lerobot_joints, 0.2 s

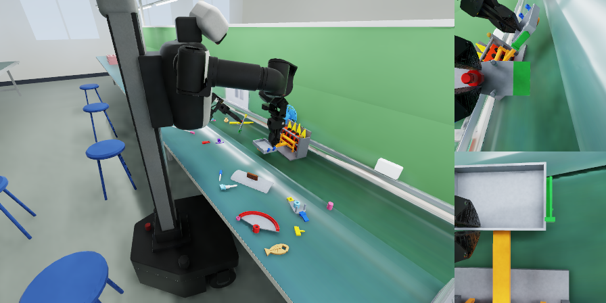R joints 93 -170 -73 -84 -36 61 44, 451 -11 68, 0 1 -100, 99 13 0, 3. L joints 106 87 49 -117 -93 22 13, 346 265 116, 64 -62 -46, 40 78 -48, 20. Camera -78 -940 647, 23 83 -51, 96 -27 0
{"right_j1.pos": 93.3, "right_j2.pos": -170.1, "right_j3.pos": -72.9, "right_j4.pos": -84.3, "right_j5.pos": -36.0, "right_j6.pos": 61.4, "right_j7.pos": 44.5, "right_grip.pos": 3, "left_j1.pos": 106.4, "left_j2.pos": 86.9, "left_j3.pos": 48.6, "left_j4.pos": -117.4, "left_j5.pos": -93.3, "left_j6.pos": 22.0, "left_j7.pos": 13.4, "left_grip.pos": 21}

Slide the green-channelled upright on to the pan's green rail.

{"right_j1.pos": 93.3, "right_j2.pos": -170.1, "right_j3.pos": -72.9, "right_j4.pos": -84.3, "right_j5.pos": -36.0, "right_j6.pos": 61.4, "right_j7.pos": 44.5, "right_grip.pos": 0, "left_j1.pos": 107.5, "left_j2.pos": 98.1, "left_j3.pos": 49.4, "left_j4.pos": -108.2, "left_j5.pos": -105.2, "left_j6.pos": 29.8, "left_j7.pos": 17.6, "left_grip.pos": 7}
